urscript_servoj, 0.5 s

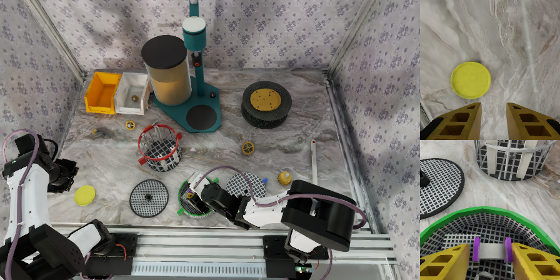R joints 67 92 24 31 11 8, 176 21 38, 49 65 -58, 80 -61 0, 38. L joints 31 64 48 -58 0 -44, 186 422 112, 22 14 -97, 95 -24 18, 21. Camera -84 -49 877, 48 2 -88, 1 -100 -2
servoj([1.1677, 1.6010, 0.4258, 0.5453, 0.1979, 0.1335]) # right
rq_move(152) # right
servoj([0.5346, 1.1254, 0.8346, -1.0146, 0.0046, -0.7692]) # left
rq_move(199) # left

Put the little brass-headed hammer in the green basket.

servoj([1.1832, 1.6029, 0.4498, 0.5136, 0.2272, 0.1562]) # right
rq_move(149) # right
rq_move(196) # left
